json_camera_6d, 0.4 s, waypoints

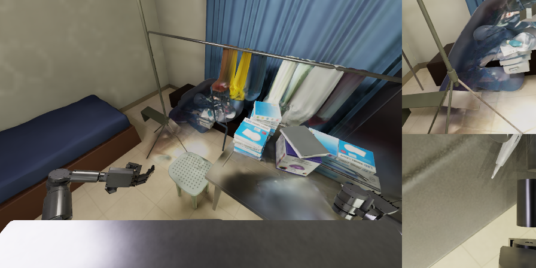R 759 360 674, -5 68 73, -95 -25 17, 3, tips -61 -83 120, -60 -95 119, -33 -103 110, -6 -90 63. L -383 194 766, -31 -27 91, 94 -18 27, 129, tips -61 47 147, -95 192 126, -74 219 119, -11 105 32. Base. Camera 746, 0 -69 -72
{"right": {"position": [0.759, 0.360, 0.674], "rotation": [-0.295, 0.687, -0.664, -0.954, -0.246, 0.169], "gripper": 0.003, "thumb": [-0.061, -0.083, 0.120], "index": [-0.060, -0.095, 0.119], "middle": [-0.033, -0.103, 0.110], "ring": [-0.006, -0.090, 0.063]}, "left": {"position": [-0.383, 0.194, 0.766], "rotation": [-0.091, -0.946, -0.311, 0.945, -0.180, 0.273], "gripper": 0.129, "thumb": [-0.061, 0.047, 0.147], "index": [-0.095, 0.192, 0.126], "middle": [-0.074, 0.219, 0.119], "ring": [-0.011, 0.105, 0.032]}, "base": [0.000, 0.000, 0.000]}

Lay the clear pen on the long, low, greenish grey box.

{"right": {"position": [0.723, 0.315, 0.668], "rotation": [0.091, 0.733, -0.675, -0.993, 0.122, -0.003], "gripper": 0.003, "thumb": [-0.061, -0.083, 0.120], "index": [-0.060, -0.094, 0.118], "middle": [-0.033, -0.103, 0.109], "ring": [-0.006, -0.090, 0.063]}, "left": {"position": [-0.383, 0.193, 0.766], "rotation": [-0.091, -0.946, -0.311, 0.945, -0.180, 0.273], "gripper": 0.129, "thumb": [-0.062, 0.047, 0.147], "index": [-0.095, 0.192, 0.126], "middle": [-0.074, 0.219, 0.119], "ring": [-0.011, 0.105, 0.032]}, "base": [0.000, 0.000, 0.001]}
